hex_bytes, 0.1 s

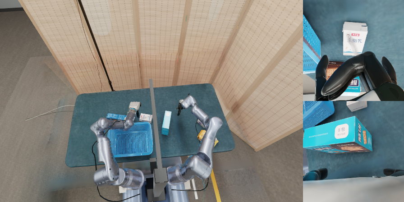R 218 1126 655, -52 80 -30, 18 44 88, 91, tips -25 76 134, -33 152 135, -35 78 86, -46 79 69, -62 78 62. L -114 1147 666, 48 88 -5, 9 0 100, 99, tips 27 72 135, 37 157 132, 37 79 83, 48 81 66, 63 81 57. Camera 1277, -1 83 56, 100 1 0

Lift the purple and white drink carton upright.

75D8387D47A081B8801508008008008008008008008008008008008008008008007FA80683D807803814000800800800800800800800800800800800800800800800
